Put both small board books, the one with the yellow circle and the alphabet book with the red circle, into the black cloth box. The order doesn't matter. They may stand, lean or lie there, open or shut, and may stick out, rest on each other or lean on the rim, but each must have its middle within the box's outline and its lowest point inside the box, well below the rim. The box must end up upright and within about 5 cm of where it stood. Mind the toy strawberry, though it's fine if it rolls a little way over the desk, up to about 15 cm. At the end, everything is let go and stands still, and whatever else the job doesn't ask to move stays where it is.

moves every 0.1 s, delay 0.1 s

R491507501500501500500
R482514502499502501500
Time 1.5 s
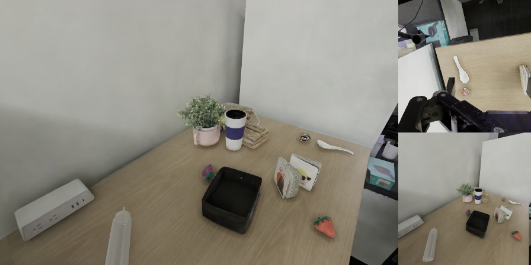C532 R635519356516597518423524440088e695453250

R464527503499505502500
R450538505498507504500
R438548506497509504500
R433553507496510505500
R430555508496512505500
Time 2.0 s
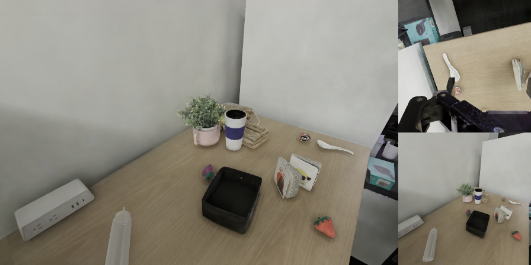C532 R619532357514598515419520445088e688450258

R430555509495513505500
R429553510495513505500
R429553511495514506500
R429554511495514506500
R430556511495514506500
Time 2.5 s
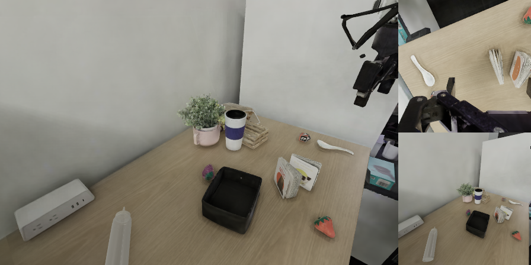C532 R596553359509599508411512456088e672448275

R432559511495513506500
R434561511495513506500
R439565511496513505500
R443567510496512505500
R453565508496510504500
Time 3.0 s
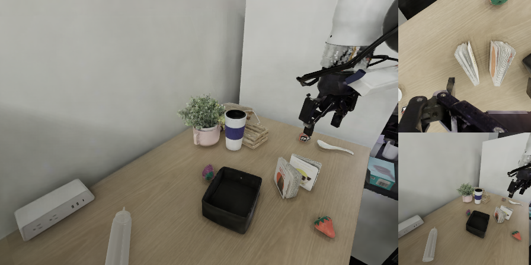C532 R575577361503600503405504469088e654452292

R462560507497509503500
R473547506498506502500
R481535506499505502500
R487519505500503502500
R490507504
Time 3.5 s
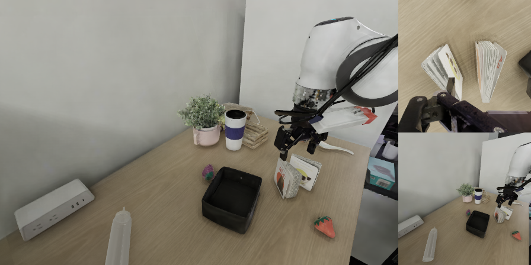C532 R568596362501600500403501474088e643460303

R492499503
R493496503
R494496503
R495498501
R497499500
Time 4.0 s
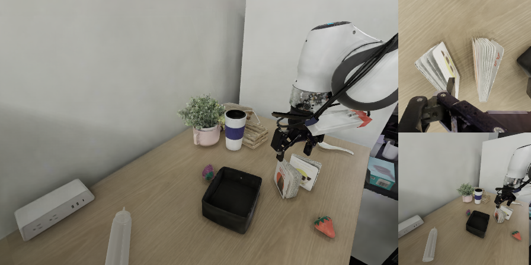C532 R566595363500600501403500476088e642461304

hold
hold
hold
hold
hold
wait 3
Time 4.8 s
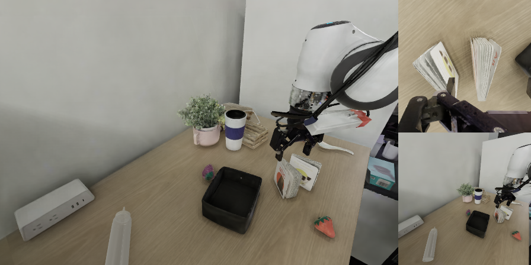C532 R565596363500600500403500476088e641461304

hold
R500513502500502500472
R501526504499504500472
R501535504500504500475
R500538503500503500485
R498534502500502500495
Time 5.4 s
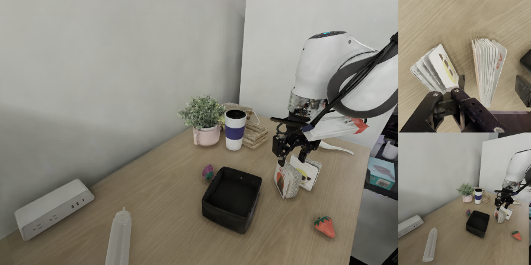C532 R566603363500600500402500479060e639463307

R497527502
R497518502
R497511502
R498505502
R499501502
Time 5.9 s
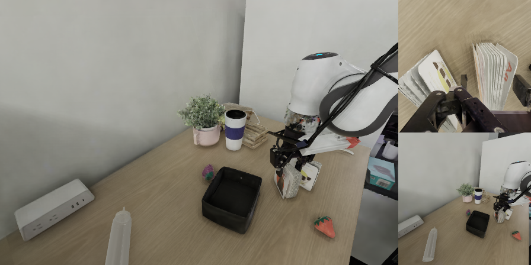C532 R566611363500600499402500480060e635467310

R499500502
hold
R500500501501500500460
R501500501501499500460
R501500501501499500460
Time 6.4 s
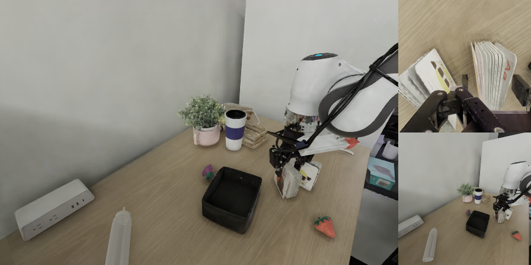C532 R565611364500600499402500481047e635468310

R501500500501499499460
R502500500500500499463
R502500499500500500473
R501500499500500500483
R501501499500500500486
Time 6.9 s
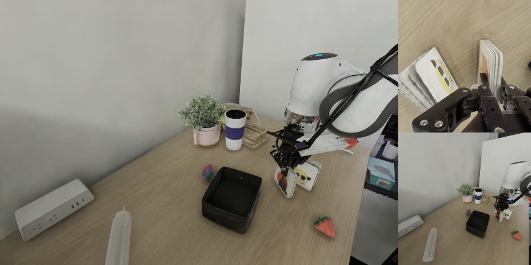C532 R565611364500600500402500480014e635468310

R501495499500500500486
R501490499500500500486
R501477499
R501464499
R502454499
R503448497
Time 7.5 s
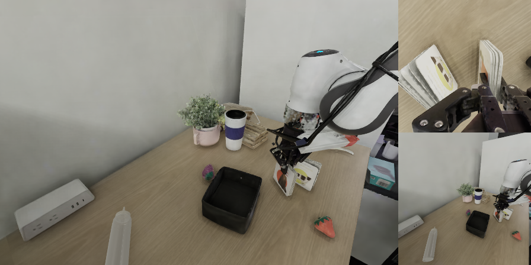C532 R565606365499600501402500480014e636466309

R504459495
R504472494
R504485493
R504493492
R504495492
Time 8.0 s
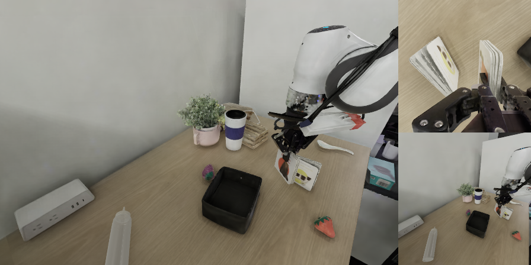C532 R565597366500600502402500480014e640462305

R504495492
R503494493
R502494494
R502495496
R502496498
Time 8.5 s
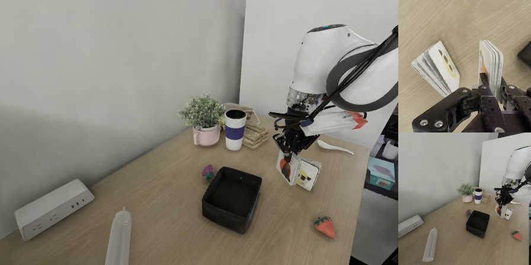C532 R565596364500600501402501481014e640462305

R502499500
hold
hold
hold
hold
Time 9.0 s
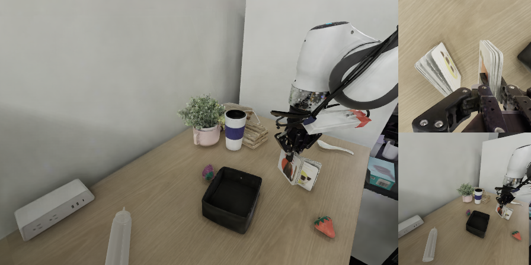C532 R566596364500600500402500480014e641461304

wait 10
R490495499500503500490
R481489497500506500490
R464481493500513500490
R450475489500519499490
R436473485500526499490
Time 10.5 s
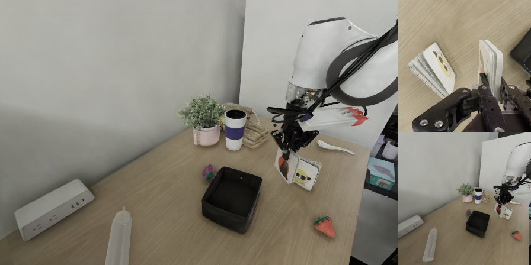C532 R559592362499600500401499488014e639462303

R428474484499531498490
R423479485499534498490
R421484488499535498490
R422495491500534497490
R423503492500532497490
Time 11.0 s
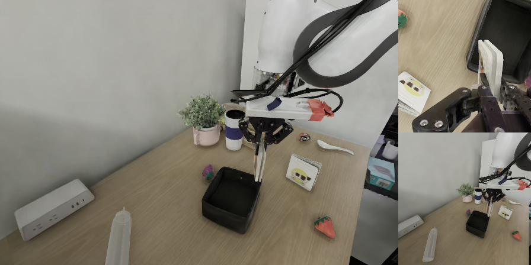C532 R533581354498600499403498525014e630467302

R437518496500525497490
R450529499501519497490
R469539503501513497490
R483543506501509497490
R491543506501506498490
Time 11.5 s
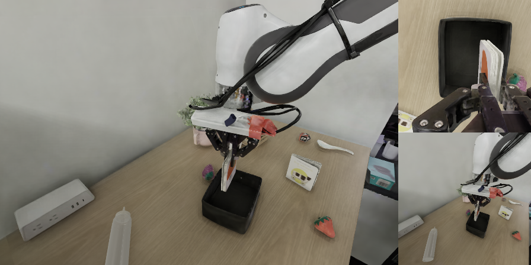C532 R517591351500600498410500544014e618478304

R493542507502504499490
R493538505502504500490
R493535504502503500490
R493529504502503500490
R493524504502503500490
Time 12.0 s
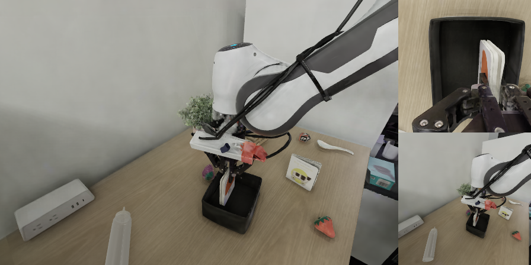C532 R517605351500600498411501546014e613485306

R493517504502503500490
R493512504503503500490
R493507504503503500490
R494505504503503500490
R495504504502503500490
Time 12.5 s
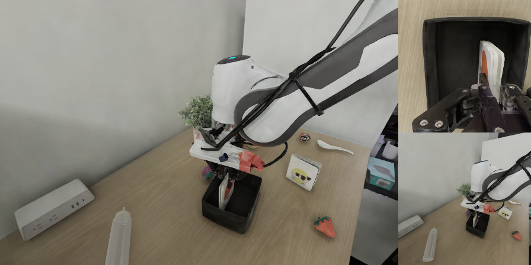C532 R516608352500600498411501546014e612488306

R495504504502503500490
R495504503502503500490
R495504503502502500490
R496504503502502500490
R497504503
R498504502
R498504501
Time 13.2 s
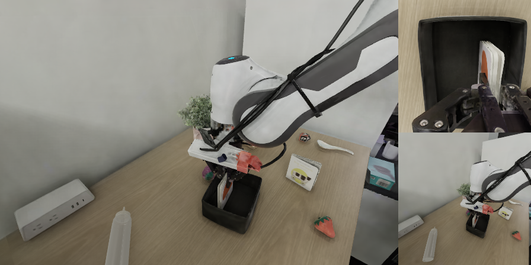C532 R515609352500600499412500547014e611489306

R499504500
R499504500
R499504500
R500504500
R500504500500500500526
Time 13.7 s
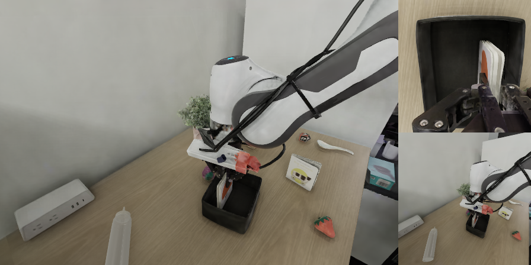C532 R515609353500600500412500548014e611489306

R500503500500500500526
R500492500500500500526
R500479499500500499517
R508457502500497500540
R518440503500494499540
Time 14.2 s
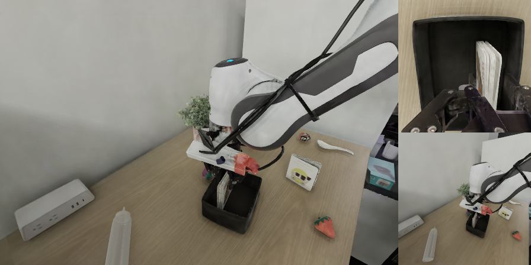C532 R514608353499600500412499548042e612488306

R544439507500482498538
R568444511499471497528
R586460513499463497518
R595473511499459496509
R594483507499457497500
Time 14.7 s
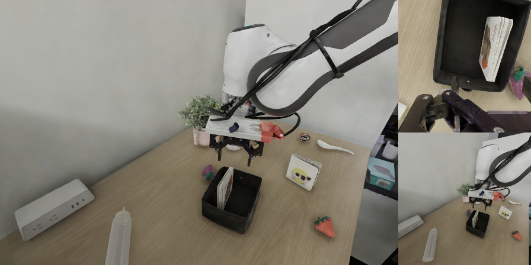C532 R528594362499600500402499521080e621477306

R589488504500456499500
R586491502500455499500
R584492502501454500500
R585494503501455500500
R585495504501455500500
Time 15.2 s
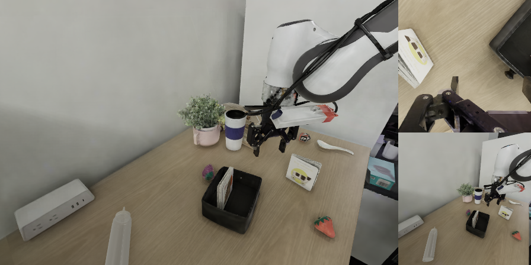C532 R555595369499600499405499470080e635467308

R580496503501460499500
R573496502501465499500
R558495498502474500500
R545494495502480500500
R530492491502487500500
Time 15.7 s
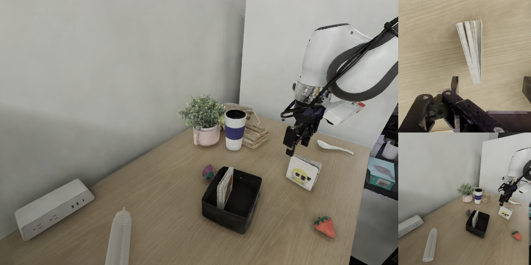C532 R577598375500600499421499439080e644462309

R519490488501490499500
R513489488501493499500
R510488489501494499500
R511489490501495499500
R512489491501495499500
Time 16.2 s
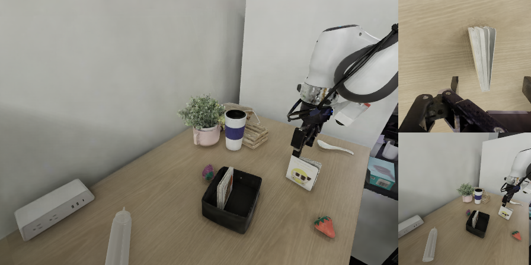C532 R579598374500600499424499435080e646460308

R511489492501496499500
R509491494501497500500
R506494497
R503498498
R500501500
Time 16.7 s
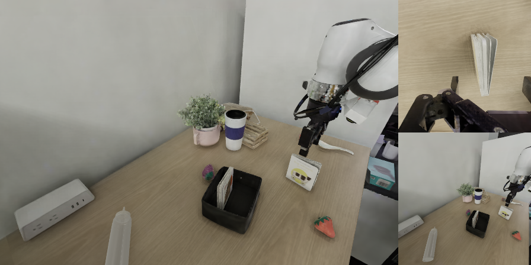C532 R583595371500600500426500432080e649458305

R498502501
R497503502
R497502503
R497502503
R497502503
R497502503
R497502503
R497502502
R497502502
R498502502
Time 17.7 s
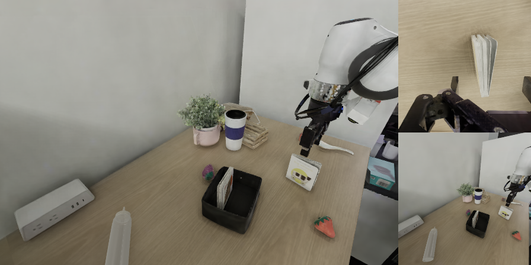C532 R582595371500600500426500432080e649458305

R498501502
hold
hold
hold
hold
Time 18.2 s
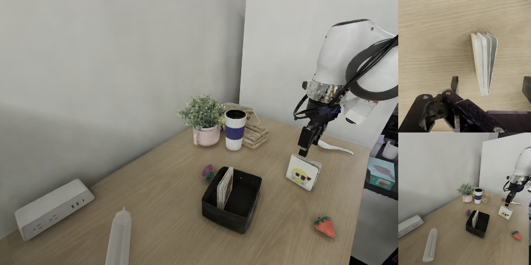C532 R582595372500600500426500432080e649459306

hold
hold
R501513499500497499478
R502526499500495499478
R502535499500495500481
R501540500500496500491
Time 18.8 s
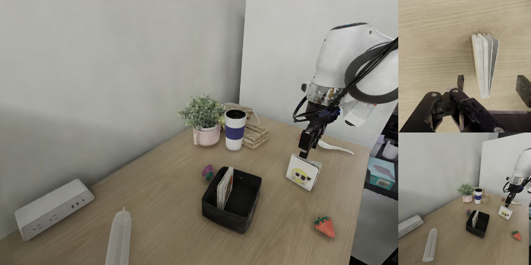C532 R582600372500600500428500431058e647460308

R502535500500497500500
R502529501
R501519502
R500512503
R499506503
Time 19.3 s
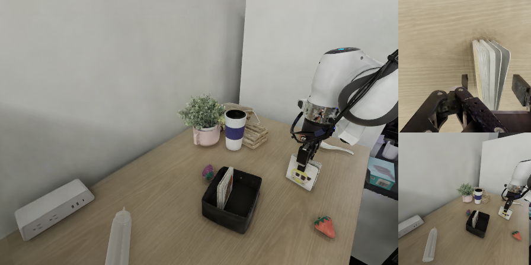C532 R582611371500600499429499430058e644464313

R499502503
R500501503
R500500502
R500500502502498500460
R500500501501499500460
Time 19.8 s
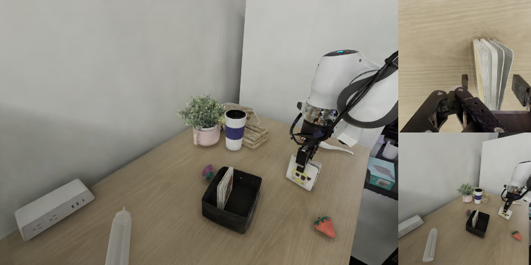C532 R582611372500600499429499429056e644465314

R500501500501499500460
R501501499500499500460
R501501499500500500464
R501500499500500500474
R501500499500500500485
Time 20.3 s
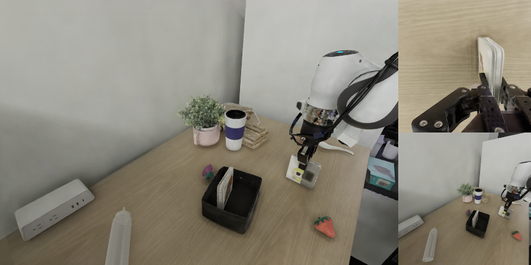C532 R582611372500600500430500429014e643465314

R501500499500500500486
R501495499500500500486
R501489499500500500486
R501476499
R501464499
R501454498
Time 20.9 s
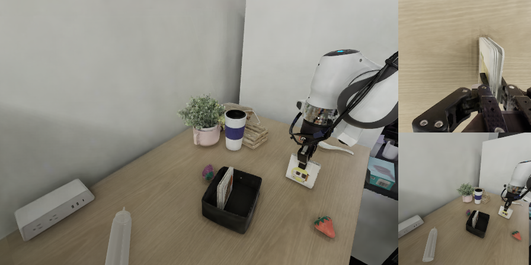C532 R582609373499600501430500428014e644464312

R503448496
R503459493
R503471491
R503484490
R503492490497501500490
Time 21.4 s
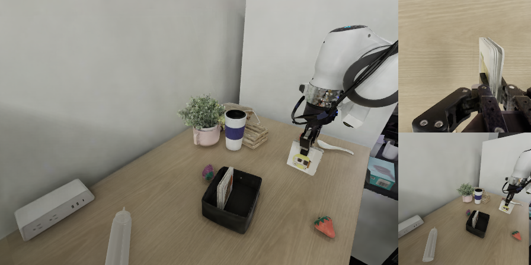C532 R581598374500600503430502428014e647460308

R503494490497501500490
R503494490497501500490
R503493492
R503493495
R503495498
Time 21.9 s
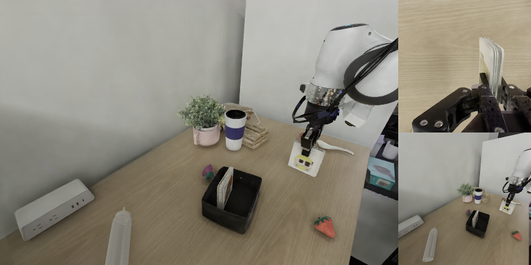C532 R582597372500600500430500429014e648459307

R503497500
hold
hold
R499502500
R498502500
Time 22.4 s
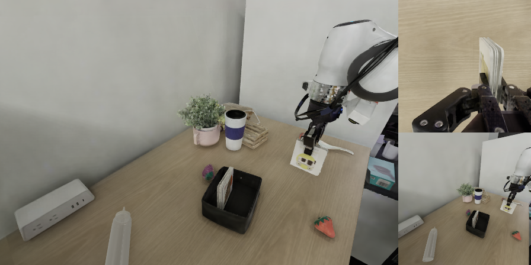C532 R583596371500600500430500429014e649458305

R498501501
R498501501
R499501501
R499501501
R499501501
R499501501
R499501501
R499501501
R499501501
R499501501
R499501501
R489496497500506500490
R480490493500511500490
R463483486500522500490
R451479480500531499490
R444477476500538499490
R442479475499542498490
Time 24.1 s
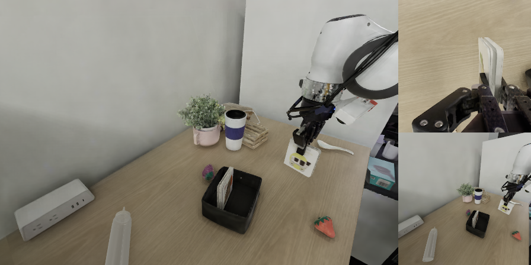C532 R571591366499600500414499449014e646458304

R444483477499544498490
R445487480499545498490
R446492483499544498490
R447495484499543498490
R449499485499540498490
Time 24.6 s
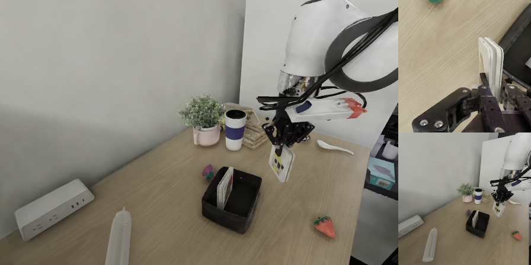C532 R550585356498600500400498499014e639460301

R450501486499538498490
R453504487499534498490
R455507488500531498490
R462513490500523497490
R468518493500517497490
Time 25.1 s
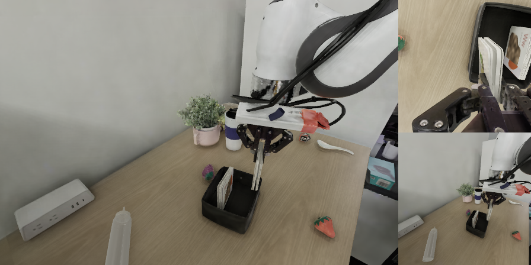C532 R533585348498600500407498538014e630466300

R479527498500511497490
R488534502500507498490
R494540505500505498490
R495543506501504499490
R494541506501503500490
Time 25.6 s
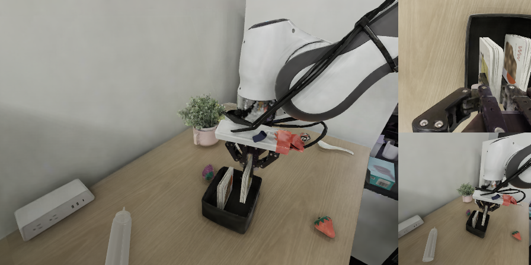C532 R530596347500600499410501544014e624472302

R493538505502503500490
R493531504502503500490
R494526504502503500490
R494519504
R494514504
